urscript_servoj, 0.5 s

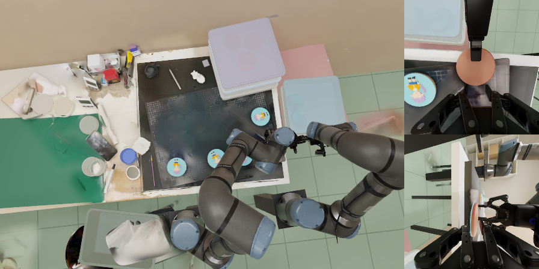R joints -115 -123 -128 -76 151 119, 316 -283 17, -1 97 -26, 0 26 97, 28. L joints -131 -113 -115 -42 90 49, 313 -196 17, 0 0 -100, -100 0 0, 50. Camera 177 140 1418, 17 -2 -98, -16 -99 -1
servoj([-2.0027, -2.1440, -2.2368, -1.3349, 2.6362, 2.0764]) # right
rq_move(175) # right
servoj([-2.2865, -1.9703, -2.0045, -0.7404, 1.5785, 0.8523]) # left
rq_move(110) # left

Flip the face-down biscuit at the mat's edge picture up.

servoj([-1.9619, -2.0761, -2.2826, -1.3151, 2.6707, 2.1244]) # right
rq_move(176) # right
servoj([-2.2774, -1.9576, -2.0157, -0.7437, 1.5764, 0.8568]) # left
rq_move(111) # left
